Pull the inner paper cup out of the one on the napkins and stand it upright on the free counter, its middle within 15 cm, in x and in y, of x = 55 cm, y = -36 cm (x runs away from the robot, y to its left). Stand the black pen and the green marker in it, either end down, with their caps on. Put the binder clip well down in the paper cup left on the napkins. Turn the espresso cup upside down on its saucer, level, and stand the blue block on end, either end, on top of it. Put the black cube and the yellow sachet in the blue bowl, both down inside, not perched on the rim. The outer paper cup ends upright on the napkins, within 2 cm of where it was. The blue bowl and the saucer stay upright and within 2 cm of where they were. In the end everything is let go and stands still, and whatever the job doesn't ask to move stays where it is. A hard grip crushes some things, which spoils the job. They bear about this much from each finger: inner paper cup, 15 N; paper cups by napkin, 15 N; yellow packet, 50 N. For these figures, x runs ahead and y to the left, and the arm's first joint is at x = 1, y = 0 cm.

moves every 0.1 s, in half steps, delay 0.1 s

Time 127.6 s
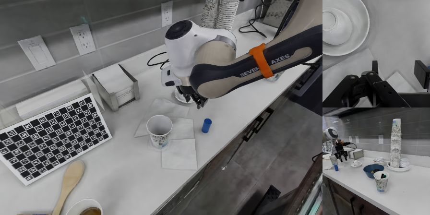C548 R537629368525596516568495427054e618512309

R564462383475512542500e643426451
R560468409483510534500e621444455
R550476435490506523500e591462464
R537484458495502514500e562476472
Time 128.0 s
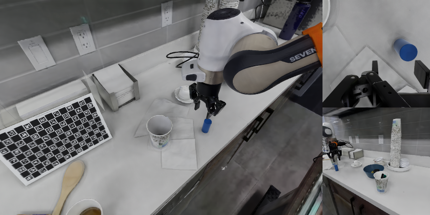C548 R542624353505600501562498421054e634503305

R528490474499498507500
R519494482
R513496485
R511496488
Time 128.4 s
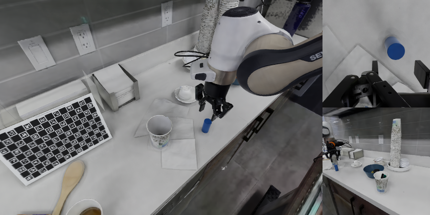C548 R545623350501600500560500420054e639500302

R511496488
R511496491
R509494492
R505496497
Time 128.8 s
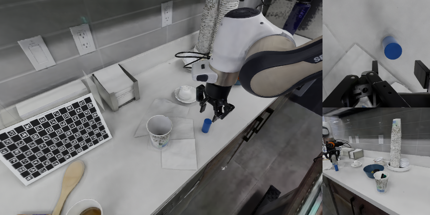C548 R546623349500600500562500421054e640500302

hold
hold
hold
hold
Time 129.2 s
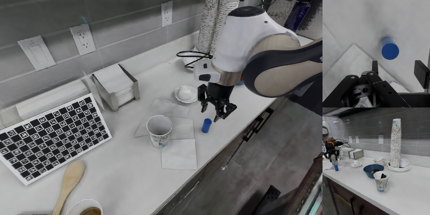C548 R547622348500600500562500422054e641500301

hold
hold
hold
hold
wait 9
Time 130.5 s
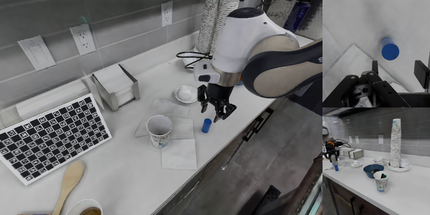C548 R547623349500600500562500422054e641500301

hold
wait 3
R506518503
R509538505
R510558509
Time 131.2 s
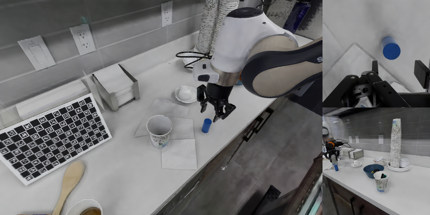C548 R546624349500600500562500422054e640500302

R513570509
R515572508
R512568505
R511554502
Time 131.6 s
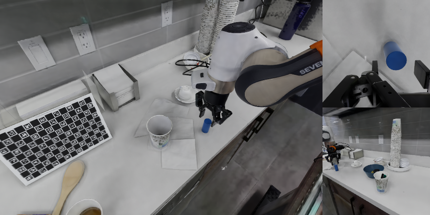C548 R547632350500600500562500421054e636502304

R510542501
R510524501
R510510501
R510502501
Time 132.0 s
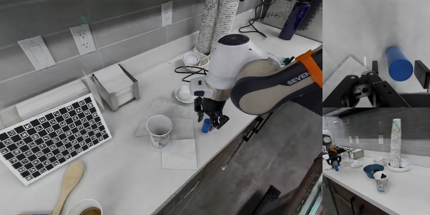C548 R547639350501600500561499421054e632503306

R510498501
R510498501500498500460
R510498501500498500460
R510498501500500500460
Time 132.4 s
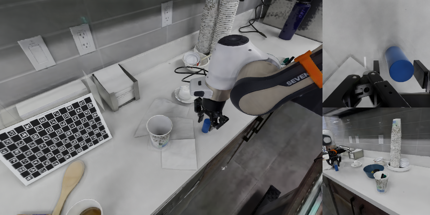C548 R547639350501600500562499421046e632504307

R510498501500500500460
R507498498501500501469
R507498498500500500470
R507482498500500500470
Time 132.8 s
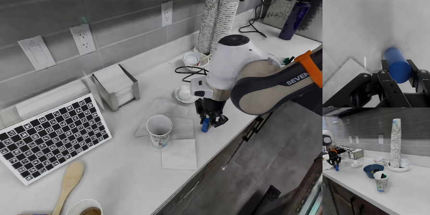C548 R547639350500600500562500421030e632503306

R505466497500500500470
R504444498
R503426497
R504406496
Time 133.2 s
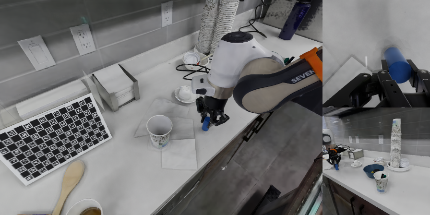C548 R547635351499600500562501421030e636502305

R504390496
R501392496
R500400497
R498432496
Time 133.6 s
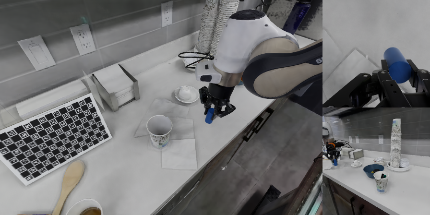C548 R548623350499600501562501421030e642500301

R497460497
R496482496
R494492497
R494494497
